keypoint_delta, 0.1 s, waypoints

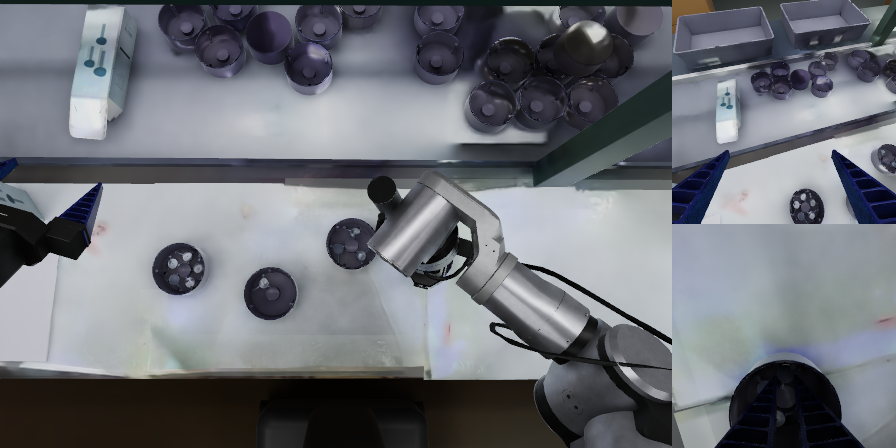R 173 837 69, 33 94 -9, -26 0 -96, 19. L -319 518 136, 23 59 77, 96 -2 -28, 103. Camera 859, 0 99 16, 100 0 0

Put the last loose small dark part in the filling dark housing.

R503504501501500504499500496
